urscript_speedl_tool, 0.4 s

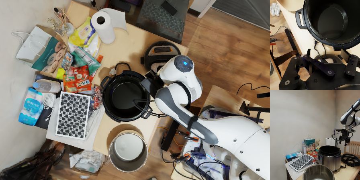R 102 944 49, -21 96 -18, -68 0 74, 88. Camera 1238, 0 100 4, 100 0 0

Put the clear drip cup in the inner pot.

speedl(in_tool([-0.143, 0.121, 0.053, 0.14, 0.96, -0.22]), a=5)
rq_move(26)
